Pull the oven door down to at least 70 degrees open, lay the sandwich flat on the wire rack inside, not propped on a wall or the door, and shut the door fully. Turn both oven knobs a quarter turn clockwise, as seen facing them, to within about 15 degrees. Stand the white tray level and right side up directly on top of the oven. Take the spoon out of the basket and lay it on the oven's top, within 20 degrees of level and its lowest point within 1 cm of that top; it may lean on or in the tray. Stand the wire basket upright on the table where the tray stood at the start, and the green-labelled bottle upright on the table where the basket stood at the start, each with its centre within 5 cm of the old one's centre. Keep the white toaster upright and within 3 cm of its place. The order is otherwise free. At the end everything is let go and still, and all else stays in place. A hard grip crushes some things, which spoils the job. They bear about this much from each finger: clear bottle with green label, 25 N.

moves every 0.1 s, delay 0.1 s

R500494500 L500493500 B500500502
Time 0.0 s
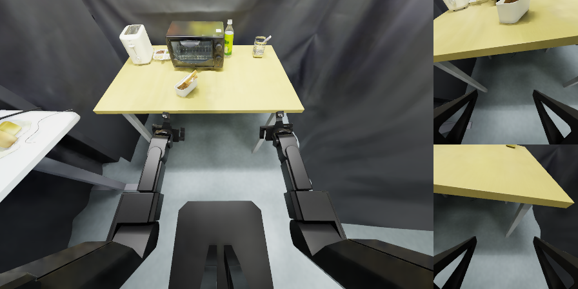C560 R573628351509552585599484499099e580606233 L442629350493554584599515498099e434606232

R500487500 L501485501
R500468501 L501464502
R500452502 L500448503
R492435501505495494490 L500442493506506498500
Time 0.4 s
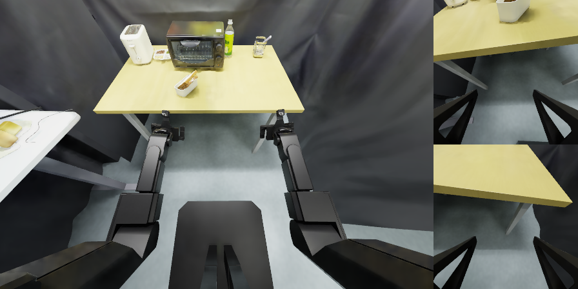C560 R572622349509556582599484500099e581606234 L443623348493558581599515498099e432606231

R486425501506490488490 L497444484507511497500
R474426498508483481478 L490461463506516498500
R464434495509479477484 L492482446504521497500
R458446490507477474473 L490497438502522498500
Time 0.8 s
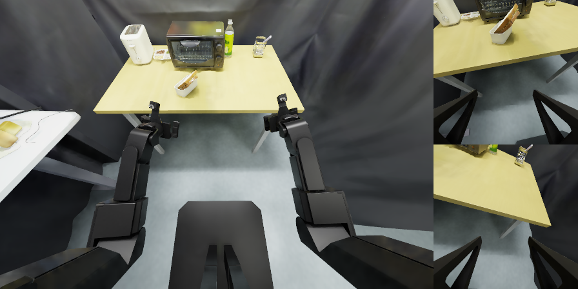C560 R563600347504551586591463518071e587603238 L445608336518552584596507475099e421601222

R457450490506477474483 L491498441503523497500
R457449490507476474472 L493497443503523496500
R457449490508476474483 L492501442501523497500
R458450489507477473472 L493501449501520497500
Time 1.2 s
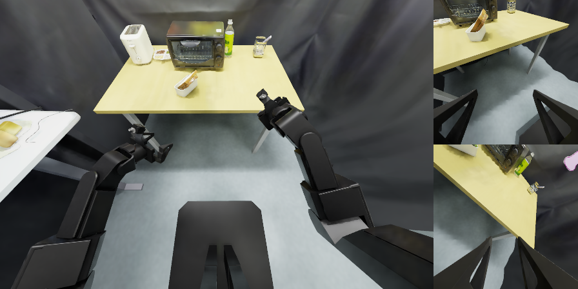C560 R546584343493548588562433542033e596596249 L444608312550546573582502443099e404590204

R457451489507477474483 L493502457501517497500
R462455490507479478481 L494502471500511498500
R469462491506482481492 L491506482498505499500
R479475493504488487490 L494502493
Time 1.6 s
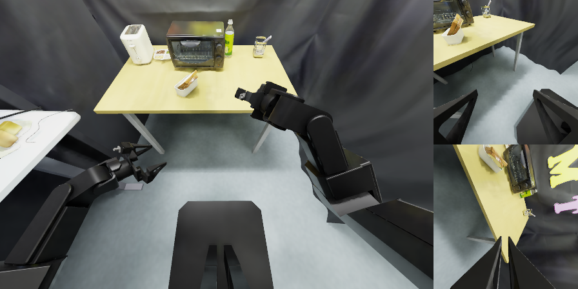C560 R533571339484547587527417549007e599588264 L444608300564543564571501429099e395580196

R487482496504493492500 L496501498
R494493496501496496500 L496501500
R496495498 L496500500
R499495499 L496501500
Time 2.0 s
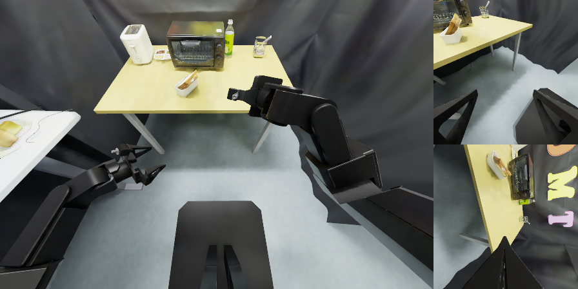C560 R528566338482547587515414549000e599584271 L444608299565542563570500428099e394579195

R499496499 L496500500
R499496499 L497501499
R499496499
R499496499
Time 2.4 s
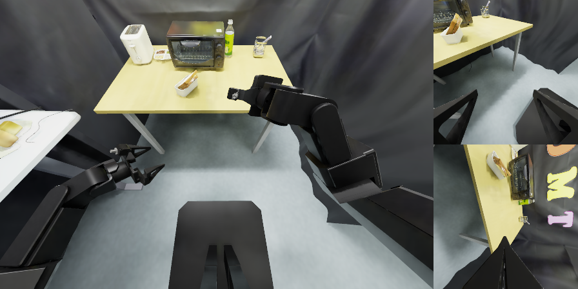C560 R528565338481546587515414549000e599583272 L443608299565543563570500429099e394579195

R500498499
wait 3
B505498502
B510497503
B514495505
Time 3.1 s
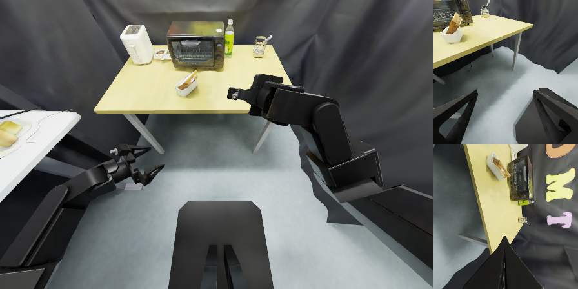C560 R528565338481546587514414549000e599583273 L443608299565543563570500429099e394579196

B518494506
B519493506
B520493506
B520493506
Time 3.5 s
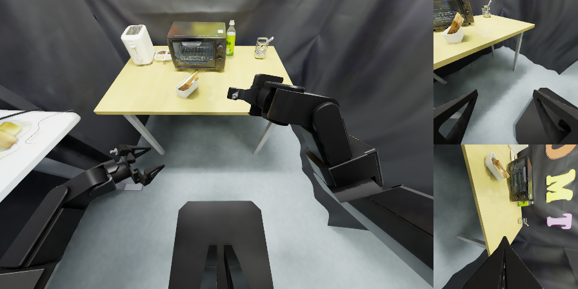C560 R527565338481546587514414549000e598584273 L442609298564543564570500429099e393579195

B519493506
B519493506
B519493506
B519493506
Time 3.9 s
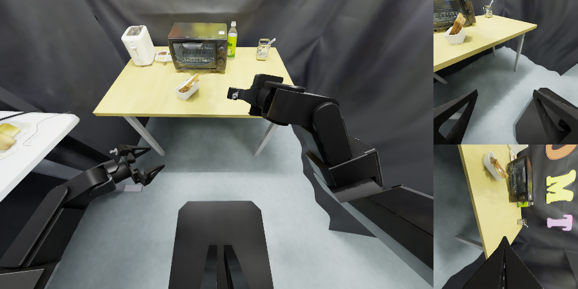C560 R523566338480546587514414549000e595584273 L439609298564543564571500429099e390579194

B519492506
B519492507
B520492507
B520493507
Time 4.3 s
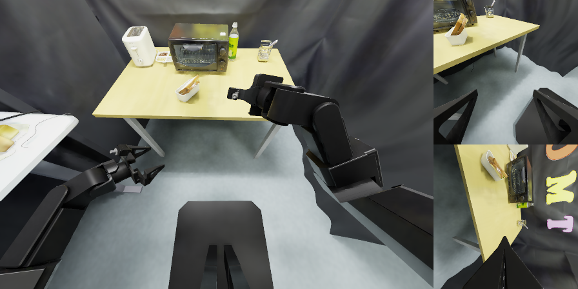C560 R526566340480546587514414549000e597584274 L441609299564543564571500429099e393579196

B520493506
B520493506
B519493506
B519493506
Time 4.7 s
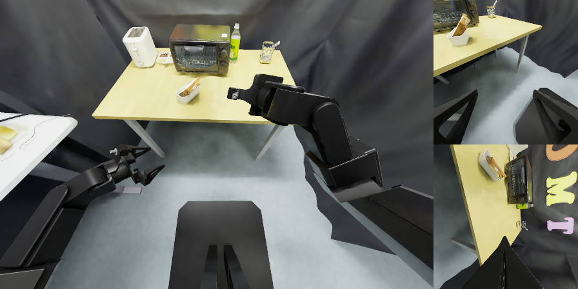C560 R530567338481546587514414549000e601586272 L445611299565543563570500429099e396581195

B519492506
B519492506
B519492506
B519493506
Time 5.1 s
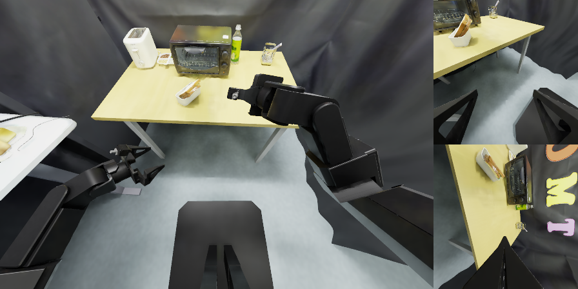C561 R525570336481546587514414548000e596588270 L440613297565543563570500428099e390583193

B519493506
B519493507
B519493507
B520493507
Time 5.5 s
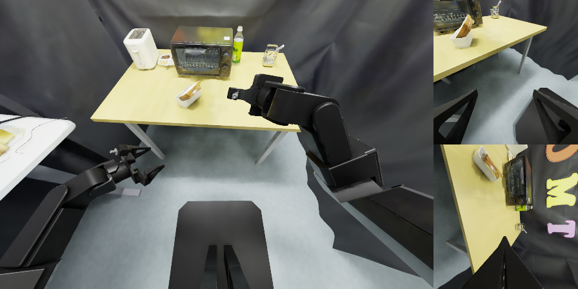C560 R528567341478546586513414549000e600585277 L444610299563543565572500431099e397581194

B520493506
B520492506
B519492506
B519492506
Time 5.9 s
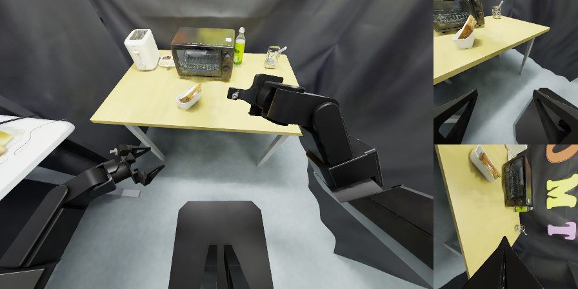C561 R527565339479546586513414549000e599583275 L443608297563543565572500431099e396579193

B519493506
B519493506
B519493506
B519493506
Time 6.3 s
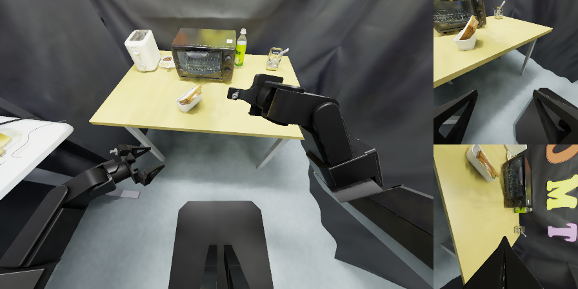C561 R528565338481546587514414548000e599583272 L443608299565543563570500429099e394579196

B519492507
B519492507
B520492507
B520493506
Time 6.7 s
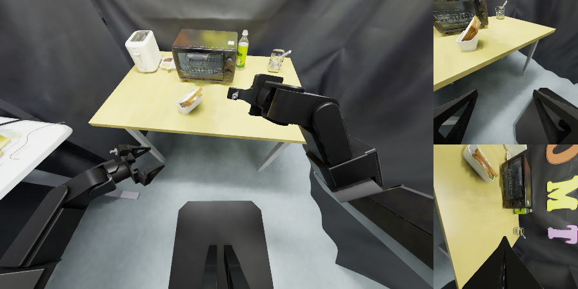C561 R528563335481546587514414548000e599581269 L443607296565543563570500428099e393577193

B520493506
B519493506
B519493506
B519493506
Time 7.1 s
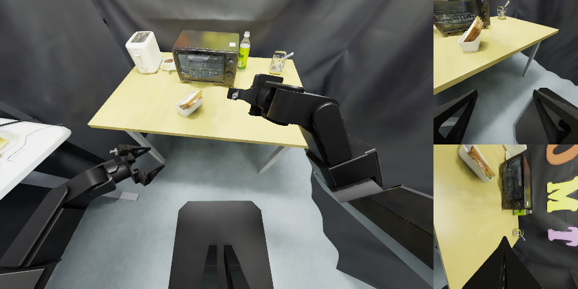C560 R527564338480546587514414549000e598582273 L442607298564543564571500429099e394577194

B519492506
B519492506
B519492506
B519493506
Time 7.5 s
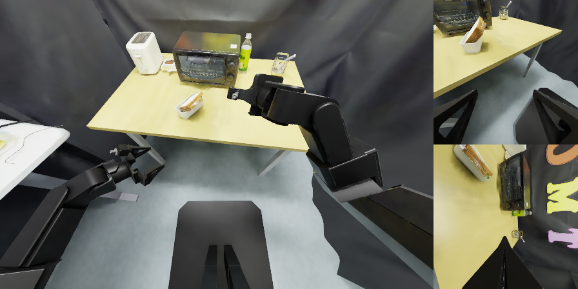C560 R528567338480546587514414549000e599585273 L443610298564543564571500429099e395580194

B519493507
B519493507
B519493507
B520492506
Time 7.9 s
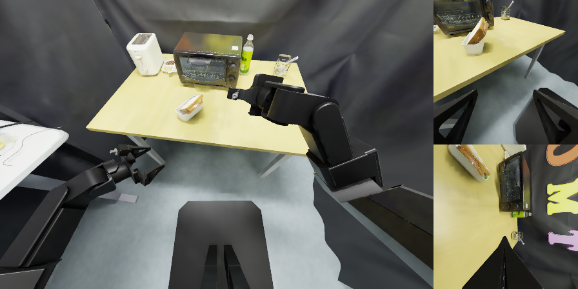C560 R529566340481546587514414549000e600584275 L444609300564543563570500429099e395579197

B520492506
B520492506
B519492506
B519493506
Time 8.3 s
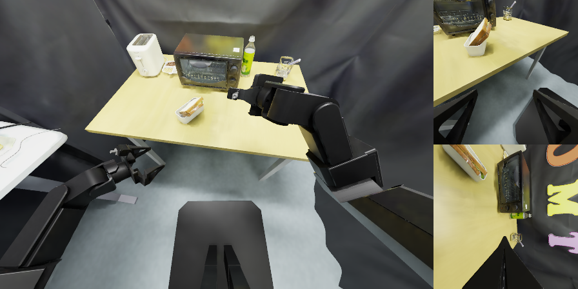C560 R528565338480546587514414549000e600584273 L443609298564543564571500429099e395579194

B519493506
B519493506
B519493506
B519493507
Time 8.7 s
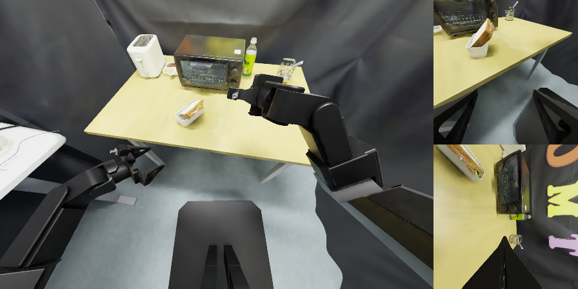C561 R527564337480546587514414549000e598582272 L442607297564543564570500429099e393577193

B519493507
B519492507
B519492506
B519492506
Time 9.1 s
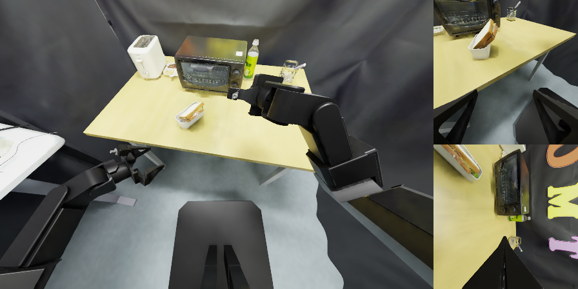C560 R529567338480546587514414549000e600585273 L444610298564543564570500429099e396580195

B519492506
B519493506
B519493506
B519493506
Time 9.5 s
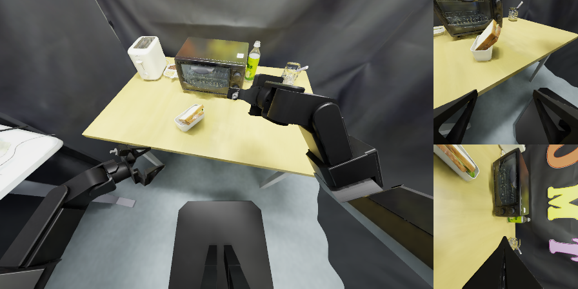C561 R526562340480546587514414549000e598580274 L442605299564543564571500429099e393576196

B519493507
B519492506
B519492507
B520492506
